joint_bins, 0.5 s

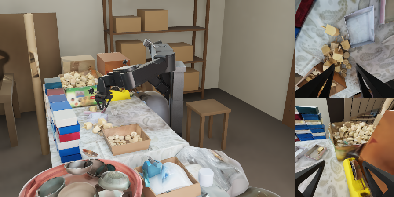R joints 18 5 -2 -149 -3 -2 63, 400 -215 196, 93 0 -37, 1 -100 3, 99. L joints 87 -53 -104 116 89 36 -71, 496 238 134, 6 1 -100, -47 -88 -3, 53. Torso joints 100. Base. Camera 387 1969 816, -9 -94 -34, -100 9 0

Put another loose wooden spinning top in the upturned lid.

128 128 128 128 128 128 128 253 134 88 122 117 125 66 122 138 128 128 128 128
